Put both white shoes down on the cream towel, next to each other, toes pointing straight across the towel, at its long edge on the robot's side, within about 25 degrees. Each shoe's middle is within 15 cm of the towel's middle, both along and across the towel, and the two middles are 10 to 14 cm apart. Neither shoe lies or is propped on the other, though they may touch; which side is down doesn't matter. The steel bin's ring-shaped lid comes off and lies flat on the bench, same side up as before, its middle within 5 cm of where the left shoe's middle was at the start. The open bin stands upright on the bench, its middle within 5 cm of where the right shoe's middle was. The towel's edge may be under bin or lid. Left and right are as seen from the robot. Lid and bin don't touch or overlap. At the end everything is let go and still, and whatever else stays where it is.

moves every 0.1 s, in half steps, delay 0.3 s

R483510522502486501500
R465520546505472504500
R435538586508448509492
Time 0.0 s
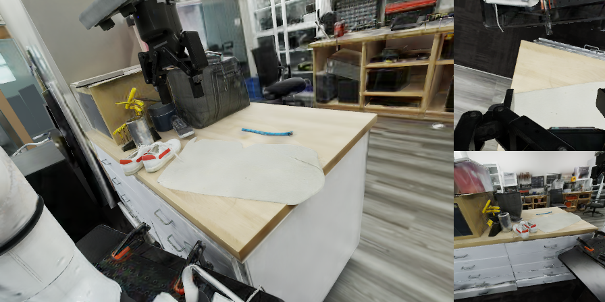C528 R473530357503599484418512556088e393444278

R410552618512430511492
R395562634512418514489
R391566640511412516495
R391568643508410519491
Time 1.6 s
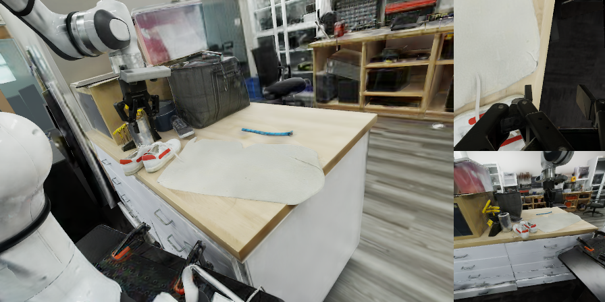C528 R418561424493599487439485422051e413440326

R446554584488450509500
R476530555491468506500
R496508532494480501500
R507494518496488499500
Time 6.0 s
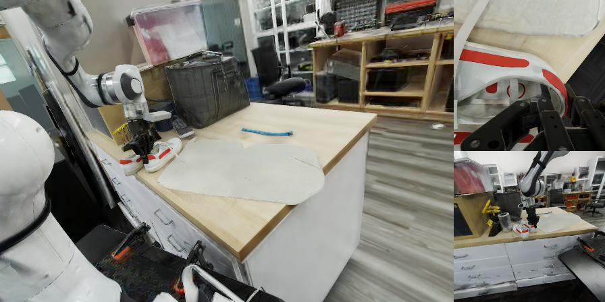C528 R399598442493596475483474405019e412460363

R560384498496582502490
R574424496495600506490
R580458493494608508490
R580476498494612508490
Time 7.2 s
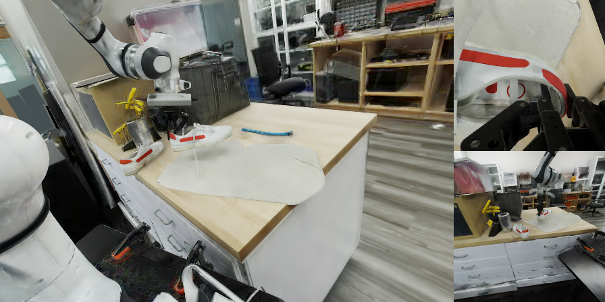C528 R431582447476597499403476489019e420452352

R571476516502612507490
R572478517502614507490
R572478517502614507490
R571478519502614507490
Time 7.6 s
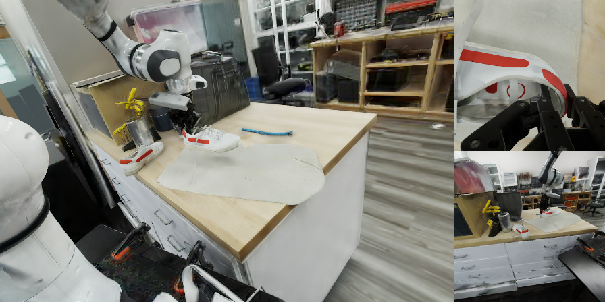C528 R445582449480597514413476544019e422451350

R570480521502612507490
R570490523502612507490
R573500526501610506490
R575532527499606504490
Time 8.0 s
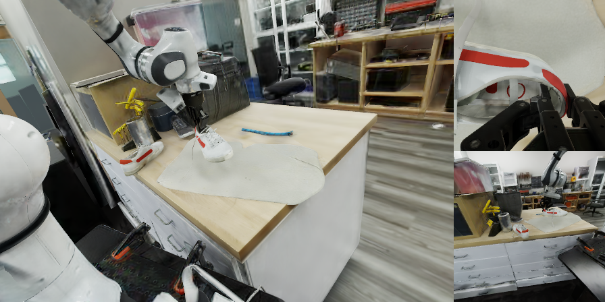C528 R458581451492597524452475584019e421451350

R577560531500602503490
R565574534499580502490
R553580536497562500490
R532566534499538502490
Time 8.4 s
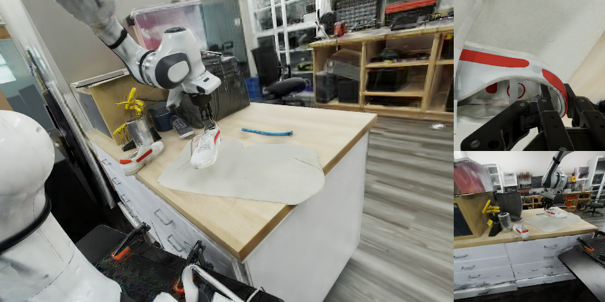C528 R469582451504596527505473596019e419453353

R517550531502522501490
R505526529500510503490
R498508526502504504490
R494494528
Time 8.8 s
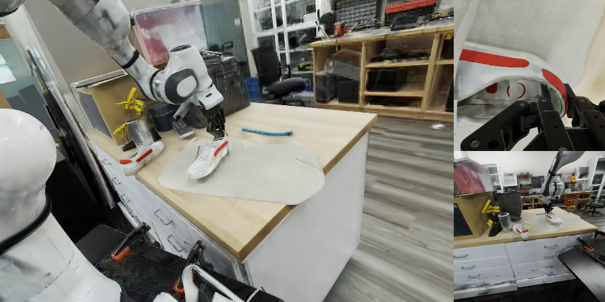C528 R477594452513596523534474590019e418460362

R492490527502502507490
R492490524501502506490
R490492523501502506490
R491494518
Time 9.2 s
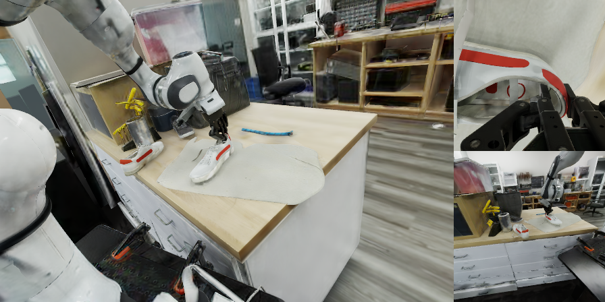C528 R478597452514596523536473590019e418463365

R492500511
R495502504
hold
R504502495
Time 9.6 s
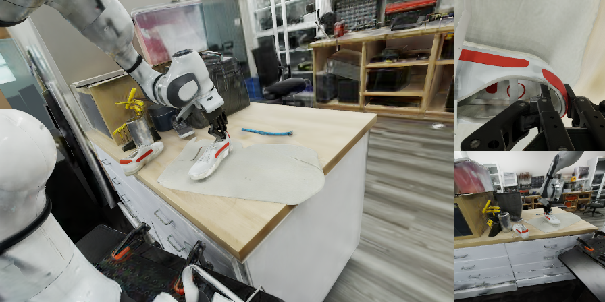C528 R477596455513596524537472589019e418463365

R504500495
hold
hold
hold
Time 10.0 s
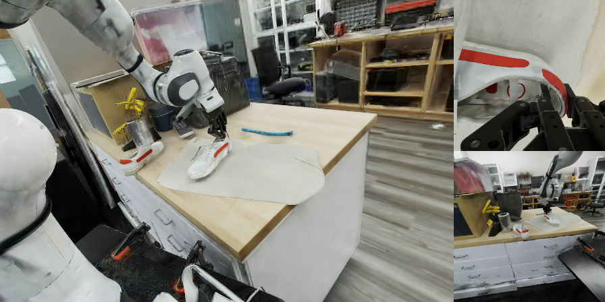C528 R477596455512596523537474589019e417463366

hold
hold
hold
hold
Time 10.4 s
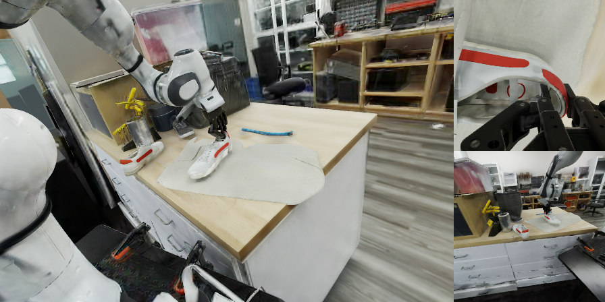C528 R477596455512596523537474589019e417464366

R500504500
R502510501
R500514503
R502518504
R501514506500498500528
R502510507502498501528
R501506508503498500528
R501506506503498500519
R496486495502498501510
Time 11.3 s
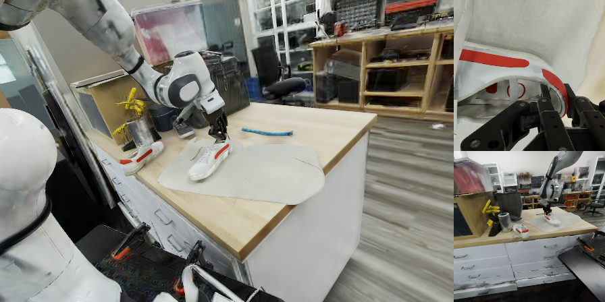C528 R477597455512597522537474589024e417464367

R492464487
R480426480502492501500
R469390469500484500500
R429372464497450500500
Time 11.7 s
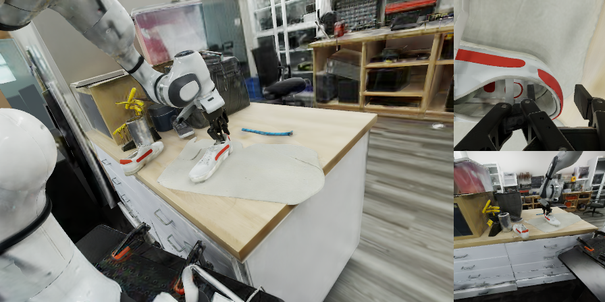C528 R477597456513596523537474589047e417463366

R395368460497418500500
R370392459496396502500
R363414459497386500500
R363450461497380500500
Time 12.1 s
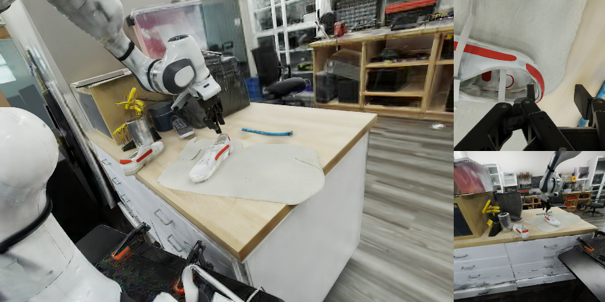C528 R473583457510596526526473593047e416457359

R371476465498378499500
R376496468498378496500
R379506474500380497500
R379508478501380498500
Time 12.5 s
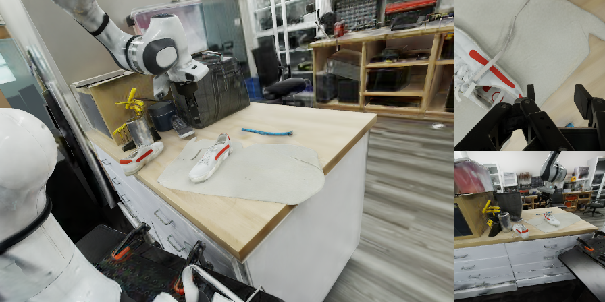C528 R453570455493596526473473593047e416448346

R379506481501380498500
R381502488501380498500
R386502491501382498500
R391504495501380498500
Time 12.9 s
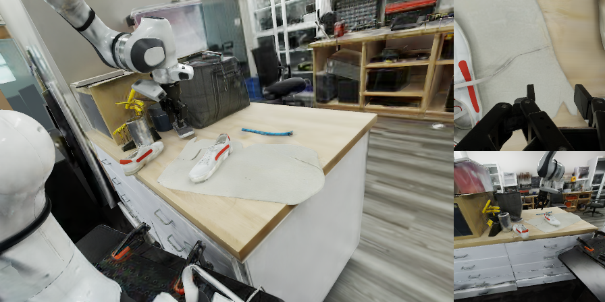C528 R433571452481597516424475560047e416446344

R395510496501380496500
R398518498499380494500
R399522501500380493500
R398530502500380493500
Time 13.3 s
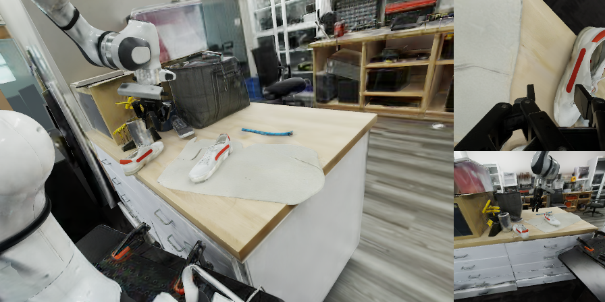C528 R413570450473596503404472506047e414447345

R395538503502380494500
R399550501501384496500
R404558500501390496500
R428558503501410496500
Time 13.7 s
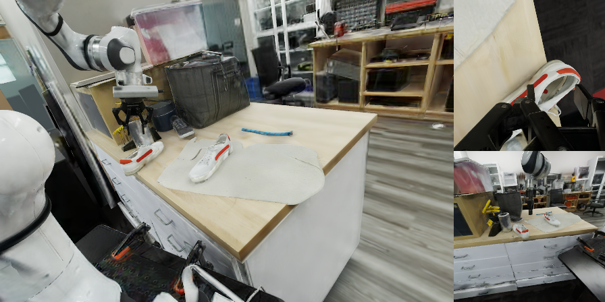C528 R395571448476596488418473450047e411450350

R446554504501430496500
R476538509501456496500
R497522510501476496500
R510510513501488496500
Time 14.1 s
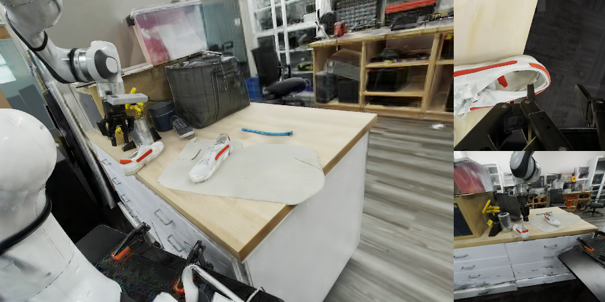C528 R378577446485596478453474416047e407454356

R514506511501492496500
R513504510502494494500
R514506508502494494500
R511508506
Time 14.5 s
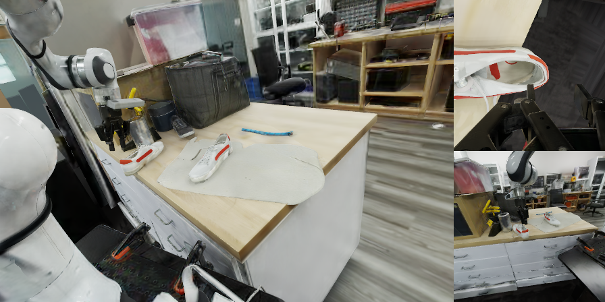C528 R375580446487596477464473411047e406457359

R506506505
R502504504
hold
hold
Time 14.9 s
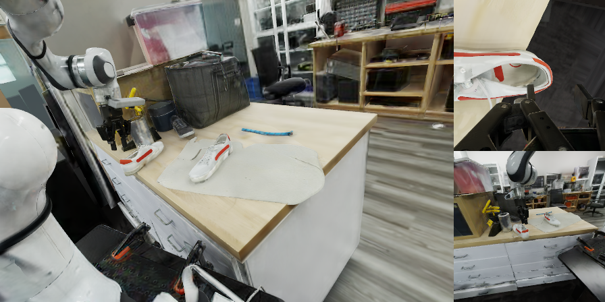C528 R377581447490597477465475410047e406457360

hold
hold
hold
hold
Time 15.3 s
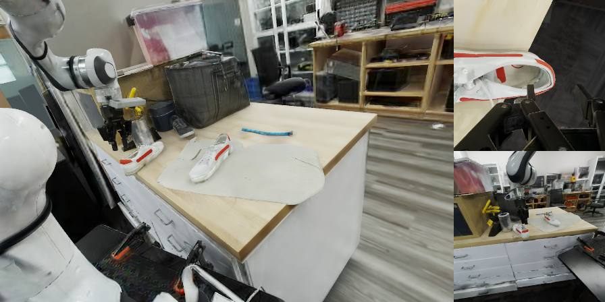C528 R377581447490597477466475409047e406458360

R497524498
R494548495500502500500
R492570491
R490584490
R491584488
R491576486
R495558484
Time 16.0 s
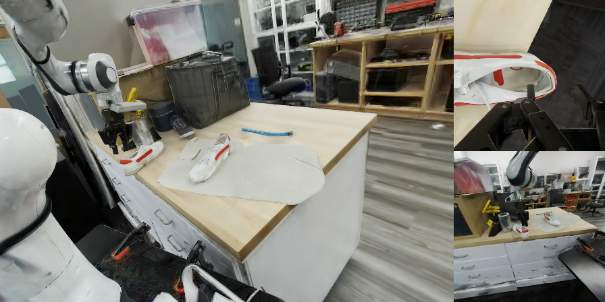C528 R376586446490596475466474410047e406460362

R496544482506504499500
R500526487506504499500
R499514492506504499500
R499506494506504499460
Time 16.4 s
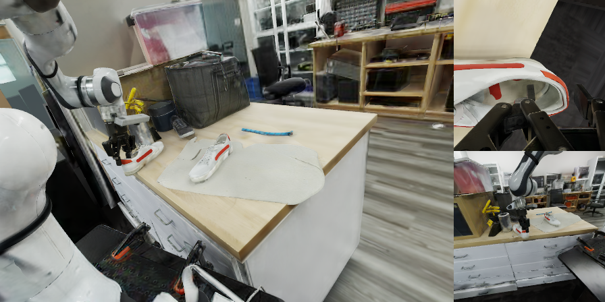C528 R375597444490596475466473410047e405463366

R500504497506502499460
R501504496504502498460
R501504496504502498466
R501502496503502500476
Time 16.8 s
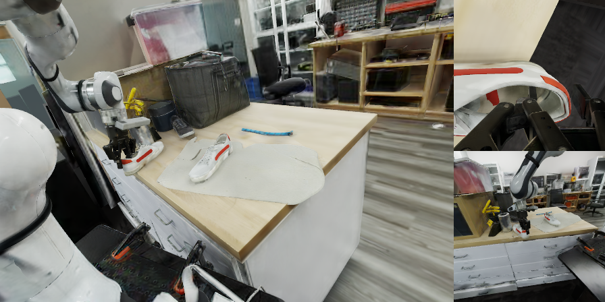C528 R375599443490596475466473410039e405464366

R506502495503504500480
R506502495501504498480
R505502496501504498480
R505502496
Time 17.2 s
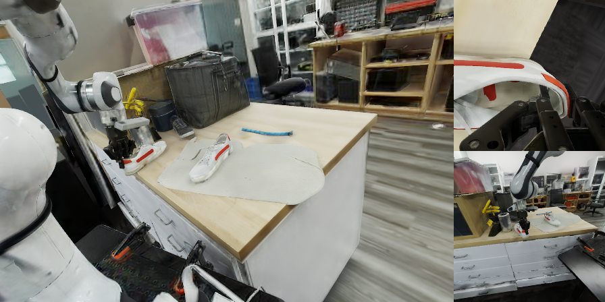C528 R374600443489597477466475409021e405463366

R505502496
R505502496
R505502496
R505502496
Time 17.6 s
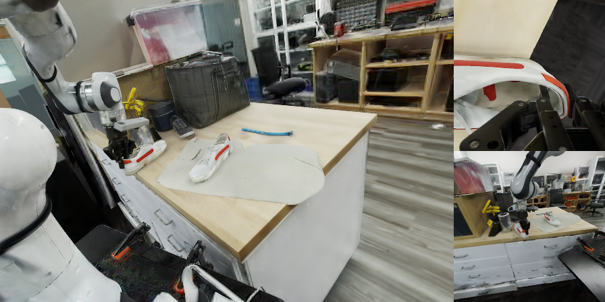C528 R374600443489597478465476410021e405463366

R505502496
R505474496
R506446495
R524402488498510499490
R538360483497520500490
R571338473497544500490
R595334464498564503490
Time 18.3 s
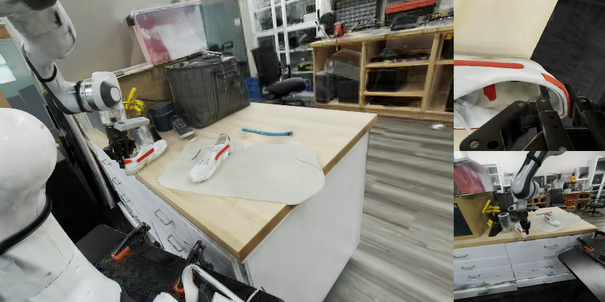C528 R375598443490597478464476410021e406461364

R619362465498586503490
R631390467498600506490
R631426477498606506490
R627450489498610506490
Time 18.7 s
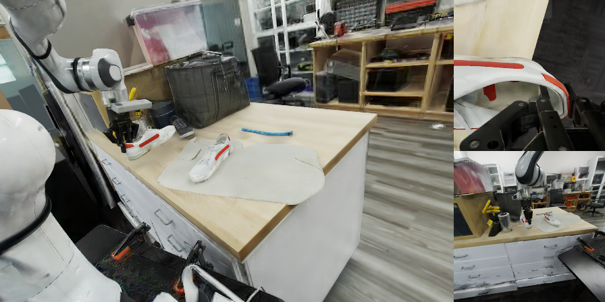C528 R387581442487597482444478420021e409453354

R623466503501610506490
R619474512502612504490
R619476518505612504490
R620474521505612504490
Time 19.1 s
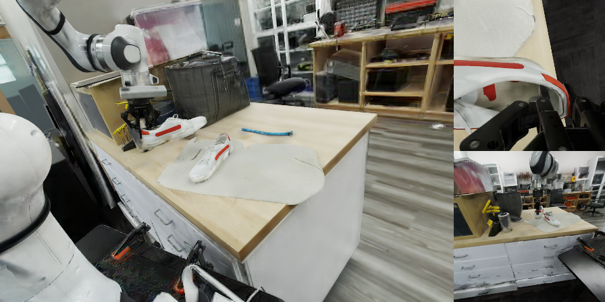C528 R411572439479597491411477461021e415446343

R620472524505612504490
R622472525504612505490
R622472525504612505490
R623472526504610505490
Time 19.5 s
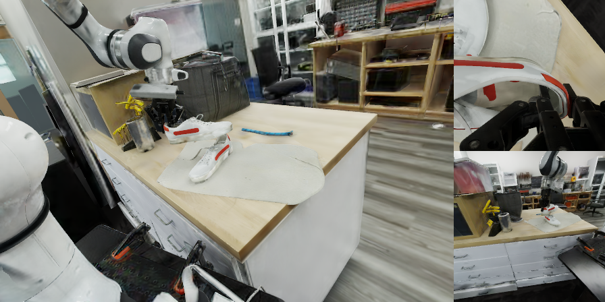C528 R433571439479598505404478517021e419444339

R625474527504610505490
R627476531505612504490
R630480534505612504490
R633486536502610504490
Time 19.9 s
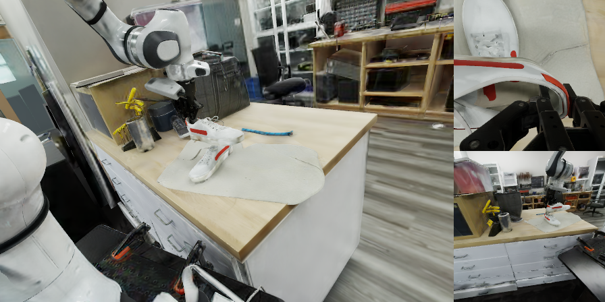C528 R454570440486598517429478567021e422444338

R639490538500610503490
R644494542499608502490
R632528545498596499490
R616564548498584499490
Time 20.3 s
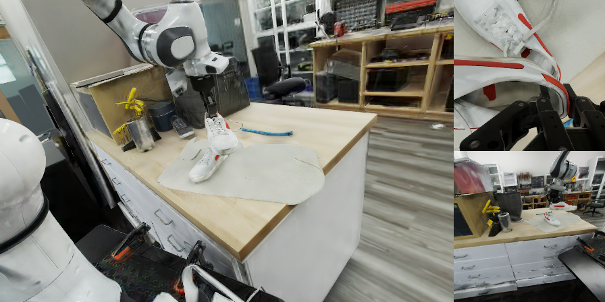C528 R475568440497597524478475595021e424445339

R578604547498556499490
R548630546497532498490
R520624546497514500490
R509608544500506503490
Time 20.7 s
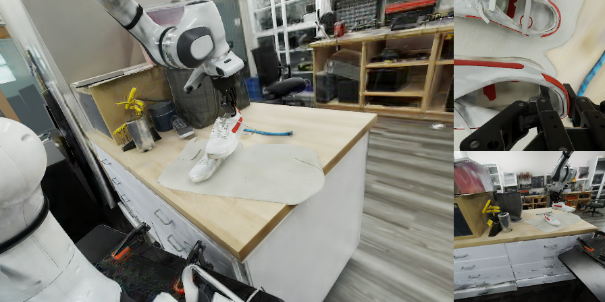C528 R494572441508597523526475593021e427450346

R503576542
R502550537
R501524536505498504490
R499506534505498504490
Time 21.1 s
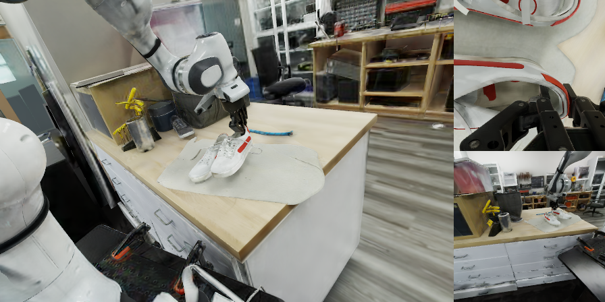C528 R497591441512597520535477591021e430458358

R496496535504496505490
R496494535504496505490
R495494534504496505490
R494496531504496505490
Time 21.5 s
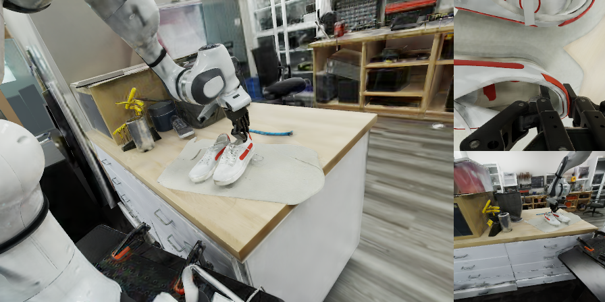C528 R498597442513597520537477590021e432462361

R495498526501494506490
R495502516499496504490
R498504506
hold
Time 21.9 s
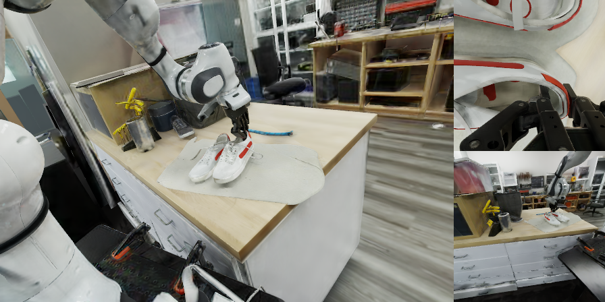C528 R498596445513597522537475589021e432462361

hold
hold
hold
hold
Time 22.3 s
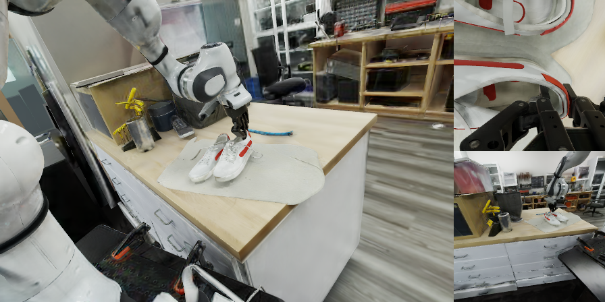C528 R498596446511597522536476590021e432463362

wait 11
R498504499
R500510500
R499516502
R500522503
R502524501
R506526502
R508522503501500498526
